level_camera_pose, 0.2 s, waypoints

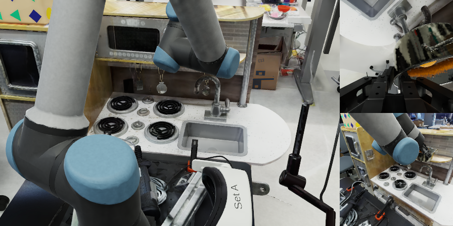R 161 468 1019, 47 72 51, -63 -14 77, 9. Camera 786, 0 56 83, 100 0 0
R540617505547572551437486577009

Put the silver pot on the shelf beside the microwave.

R541618510547572551437486577000
